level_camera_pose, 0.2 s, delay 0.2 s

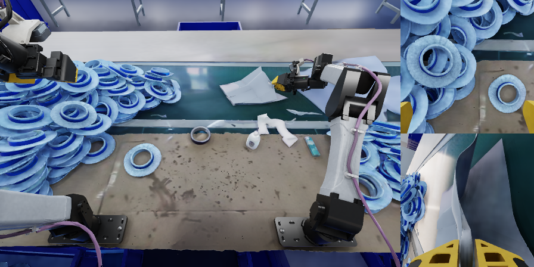R 334 510 666, -79 39 47, 52 84 17, 8. L -363 254 360, 0 88 47, 100 0 0, 93. Camera 573, -1 80 60, 100 1 0
R584627417421539547552584517008 L409564340500588547600500500093

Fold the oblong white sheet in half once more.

R584628415418535546547587517000
